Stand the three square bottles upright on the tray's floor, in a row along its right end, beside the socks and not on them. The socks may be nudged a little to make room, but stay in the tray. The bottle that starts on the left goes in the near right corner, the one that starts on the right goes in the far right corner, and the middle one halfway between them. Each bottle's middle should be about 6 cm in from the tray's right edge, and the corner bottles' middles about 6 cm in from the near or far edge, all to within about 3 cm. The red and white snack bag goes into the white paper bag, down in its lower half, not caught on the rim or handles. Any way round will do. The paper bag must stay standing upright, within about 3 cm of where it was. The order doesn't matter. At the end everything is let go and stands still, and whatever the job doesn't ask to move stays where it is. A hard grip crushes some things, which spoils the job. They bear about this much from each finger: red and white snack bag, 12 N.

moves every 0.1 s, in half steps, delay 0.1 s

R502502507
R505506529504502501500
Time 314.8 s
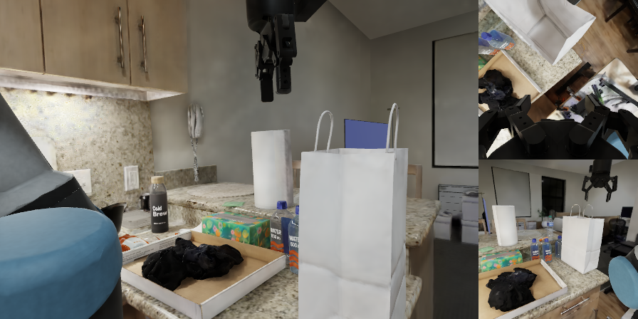C504 R515485368503600502517501401085

R509514560507506504500
R509524596512508508500
R504536628514510513500
R495548657516512516500
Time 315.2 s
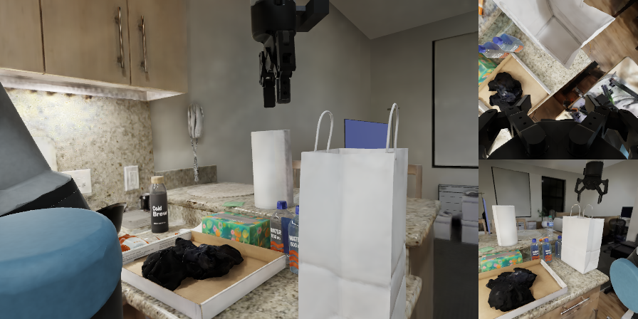C504 R517488383499600508512508401085

R478560681516514520500
R456574701515514524500
R428586714513516530500
R399600719510516533500
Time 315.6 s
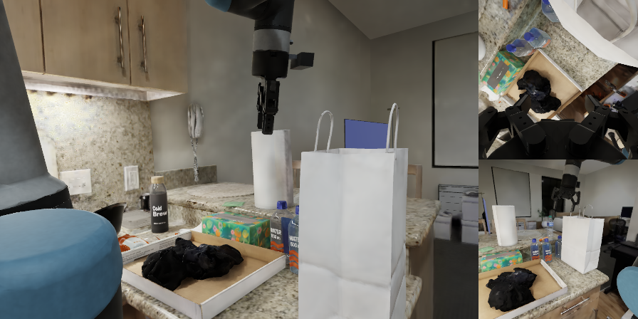C504 R512499414488598518503518402085

R366614716507516536500
R337626704503514539500
R309634686496514541500
R288638662492512542500
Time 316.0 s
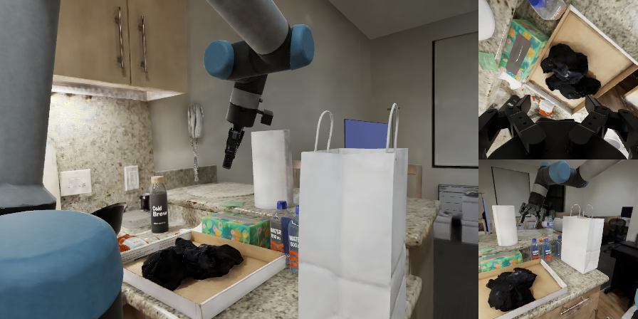C504 R483522457465591524487521403085

R273642631486512540500
R269640600484510539500
R277634571481508536500
R292624545481504531500
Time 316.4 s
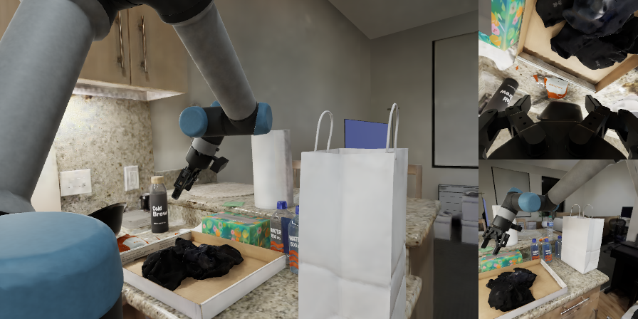C504 R442547478446582519477508403085

R314610523481504525500
R346592506482502521500
R384570498484502516500
R430546495490500509500
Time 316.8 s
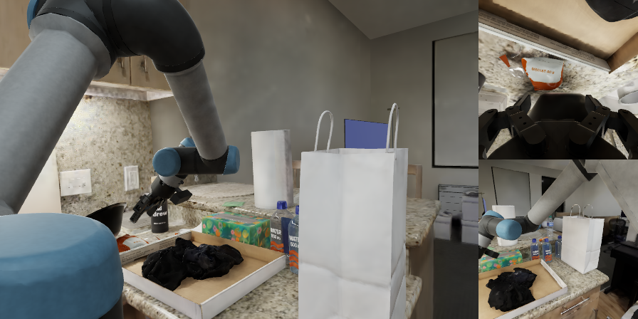C504 R412564481435575512475494403085

R468522495495500502500
R491510497
R497506497
R497506497
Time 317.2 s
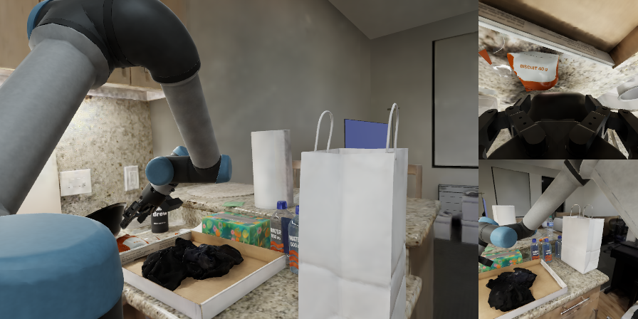C504 R409566481434574511475492403085

R497506497
R497506497
R499504497
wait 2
R495508509500498500500
R479526529500490500500
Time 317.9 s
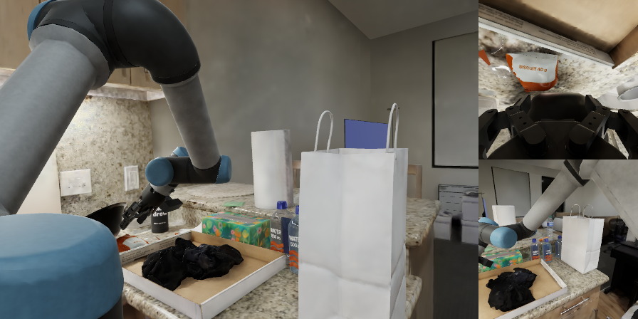C504 R408567481434574510476492403085

R460546554500480500500
R448560565500474500500
R448560558500476500500
R462546538500482500500
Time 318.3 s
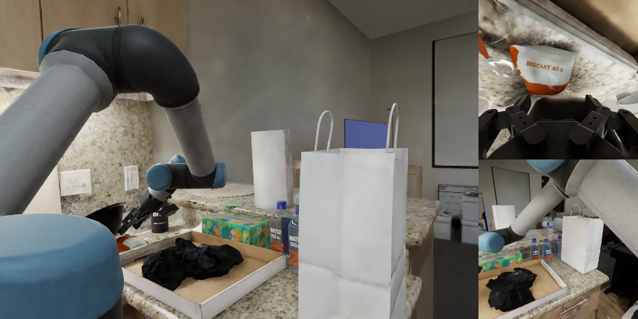C504 R401575490433574502487491401085

R481522517500492500500
R496506505
hold
hold
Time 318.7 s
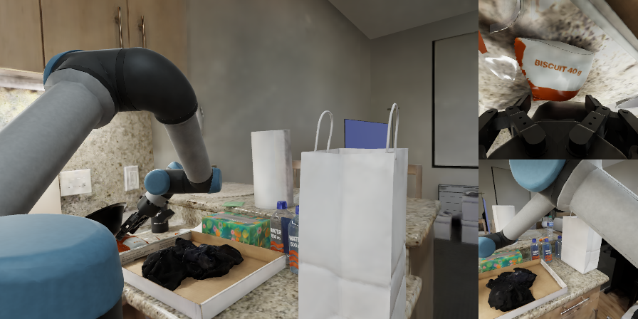C504 R398579493433574499492491401085

hold
R491516501
R470546500
R462560500
R475540500
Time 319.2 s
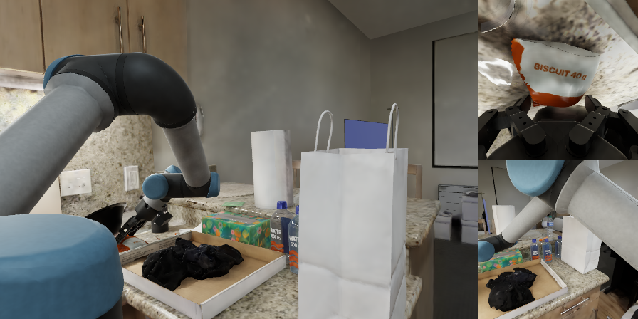C504 R394586493433574499492491401085

R491512501
hold
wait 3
R500500500500500500492
R500500500500500500492
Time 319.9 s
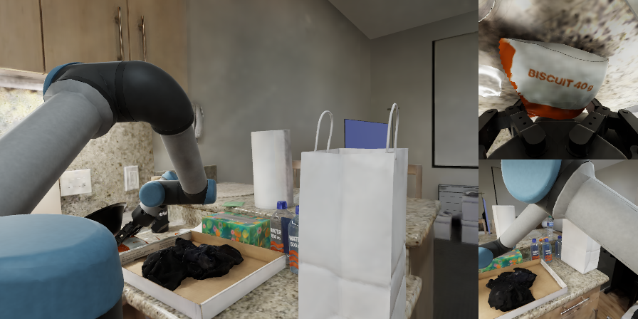C504 R393587493433574499492491401084

R500500500500500500494
hold
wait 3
R512472519
R536418548
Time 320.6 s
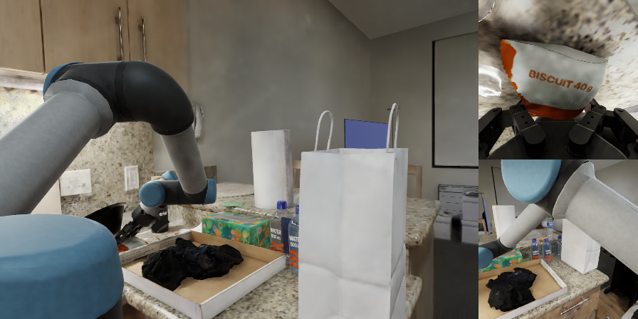C504 R393586493433574499492491401077

R545394560
R533424539
R514470513
R508490503
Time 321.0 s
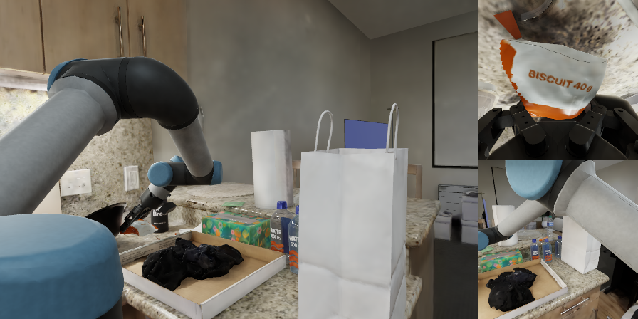C504 R398574501433574498492491401077

R507490504
R505490504
R503492503
R504496501
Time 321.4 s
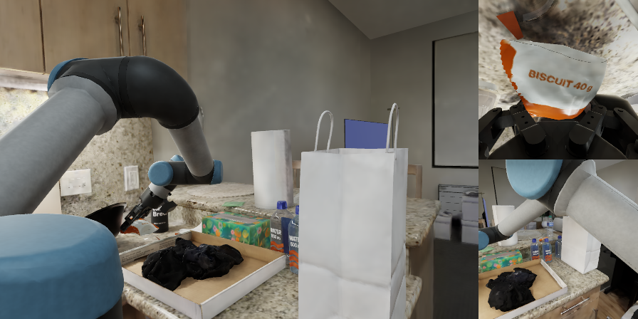C504 R398573501433574499492491401077

hold
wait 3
R507498498
R529492489500504500500
R562486475501508498500
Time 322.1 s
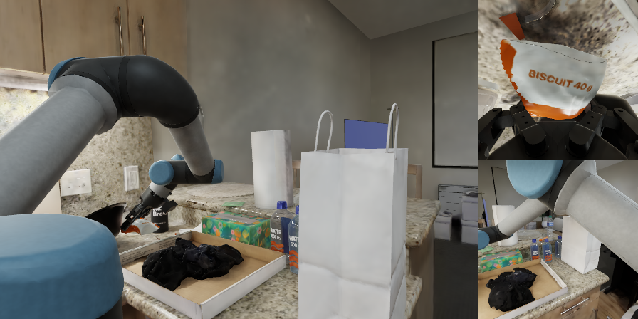C504 R400573501433574499492491401077

R593480458499510496500
R618476441499512496500
R632474423498516493500
R640472400498518493500
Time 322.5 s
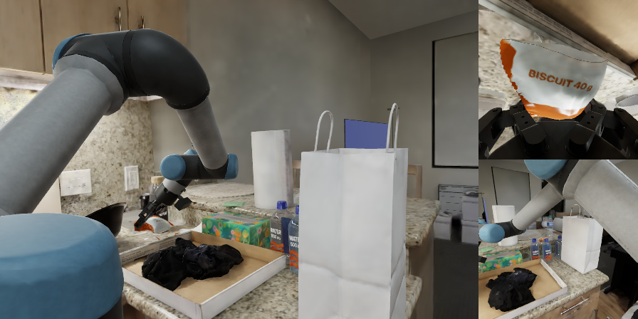C504 R420569490435576504484491402077

R640474381498520493500
R634478364498520493500
R621484351498520493500
R603488343498520493500
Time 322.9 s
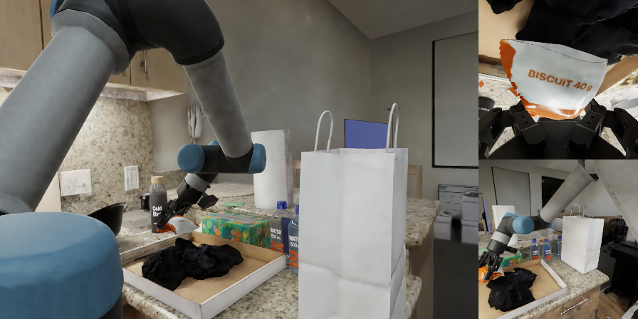C504 R444565467440579511471491405077

R585494339498520493500
R565500343496518492500
R546504353496516494500
R530508369497514497500
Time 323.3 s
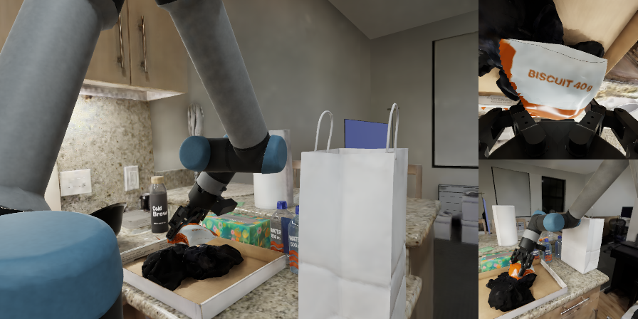C504 R458564437445582516460490409077

R518510392499512497500
R511510419499508497500
R504506451
R502504477
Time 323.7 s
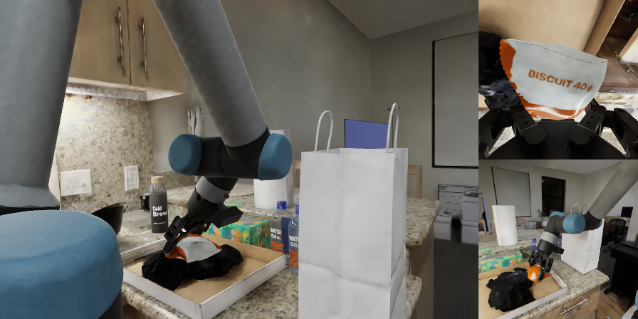C504 R460565421447583518454490412077

R500502494
hold
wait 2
R511528498501502504500
R539584492504500514500
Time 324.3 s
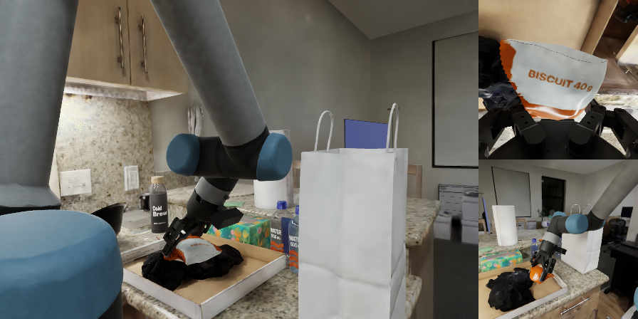C504 R461566420447583519454490412077

R557632482509502522500
R550622477510500520500
R524566485507502511500
R506518496
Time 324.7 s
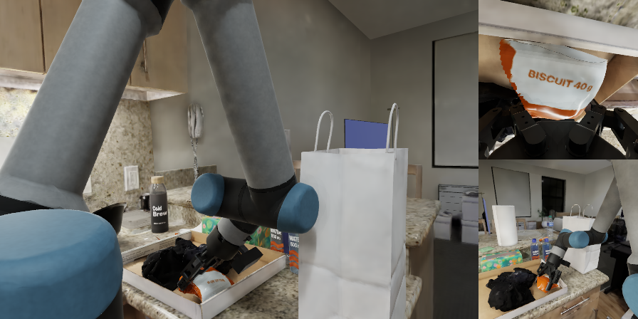C504 R469584418439576523454490412077

hold
hold
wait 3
R498502499500500500507
R498502499500500500507
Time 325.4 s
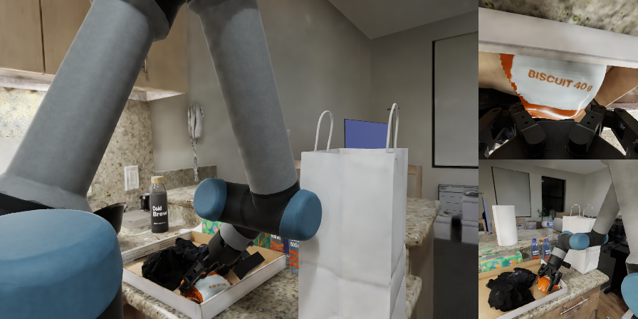C504 R469585417439575523454490412078

R501502498493500485506
R503500499484500471500
R503500497478500459500
R504498499480500459500
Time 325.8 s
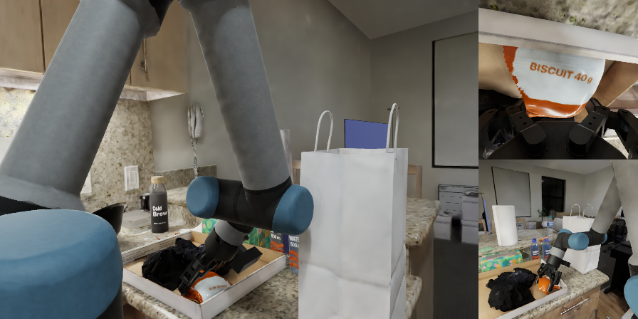C504 R470586417447583519453490412084

R504496499481500457500
R506494502480498459500
R506494502481498457500
R508494503481498457500
